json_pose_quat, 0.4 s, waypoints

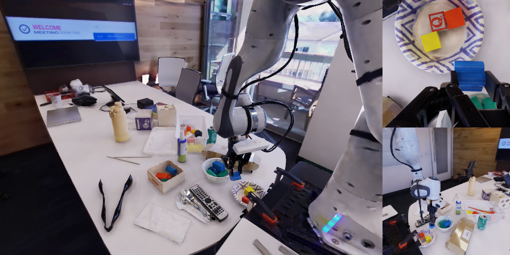R 363 -43 114, -14 3 -99, 39 92 -3, 39. Camera 33 536 657, 65 -61 -46, -67 -74 2
{"arm": {"position": [0.363, -0.043, 0.114], "rotation": [0.070, -0.202, -0.977, -0.001], "gripper": 0.039}}

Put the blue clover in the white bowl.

{"arm": {"position": [0.438, -0.031, 0.121], "rotation": [0.030, -0.400, -0.916, 0.000], "gripper": 0.000}}
